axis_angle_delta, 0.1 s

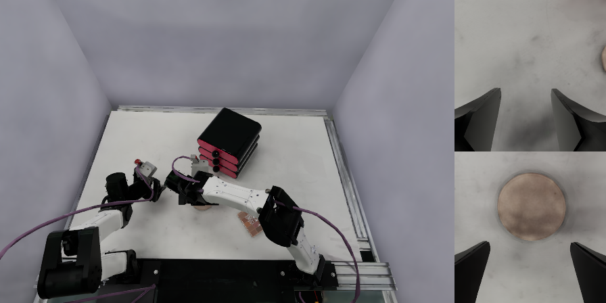R 251 80 73, 48 -1 -88, 0 -100 1, 88. L 314 251 74, 76 -50 -41, -54 -84 1, 58. Camera -99 0 938, 55 -2 -84, 0 -100 3

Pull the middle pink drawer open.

right position: 0.0 0.0 -0.4; rotation: -0.88 0.11 -0.45 0.6; gripper: 8.8
left position: 0.0 0.0 0.0; rotation: 0.16 -0.96 0.21 0.1; gripper: 5.9
